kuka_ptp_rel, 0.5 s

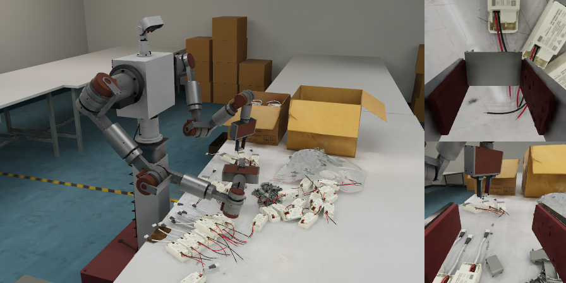R joints 136 -90 -88 -31 86 102 -102, 503 -52 168, -19 98 0, 98 19 -2, 55. L joints -108 -114 110 -108 23 141 -165, 388 291 105, -15 7 -99, 44 90 -1, 39. Camera 944 -1676 885, -32 88 -34, 94 34 0

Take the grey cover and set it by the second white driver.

R: GRIP(53.6)
L: PTP_REL {A1 5.99, A2 -0.59, A3 -2.72, A4 -5.81, A5 6.25, A6 -2.89, A7 7.43}
L: GRIP(0.0)
